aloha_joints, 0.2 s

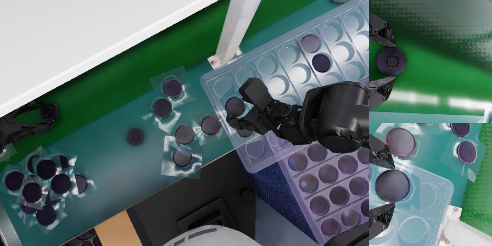R joints 42 -70 -1 -132 -73 36 -26, 259 -298 33, 40 14 -91, 31 -95 -1, 64. L joints -36 27 -23 -51 -18 5 -71, 540 238 15, 15 -56 -82, -96 -26 0, 55. Camera 247 -111 794, 6 -3 -100, -48 -88 -1
[-0.632, 0.472, -0.398, -0.889, -0.313, 0.096, -1.236, 0.60, 0.728, -1.225, -0.015, -2.298, -1.267, 0.630, -0.462, 0.69]

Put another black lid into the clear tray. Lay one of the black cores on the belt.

[-0.623, 0.482, -0.394, -0.944, -0.314, 0.142, -1.260, 0.70, 0.783, -1.243, -0.082, -2.320, -1.296, 0.630, -0.469, 0.80]
